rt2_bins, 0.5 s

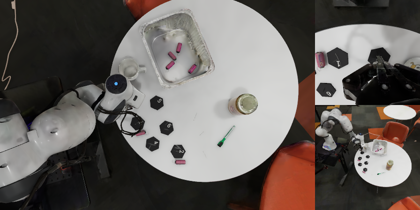R 467 101 48, -3 -2 -100, 0 100 -2, 1. Camera 564 -71 1207, 2 9 -100, 96 -28 0

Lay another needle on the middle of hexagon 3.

0 128 128 116 128 128 128 255
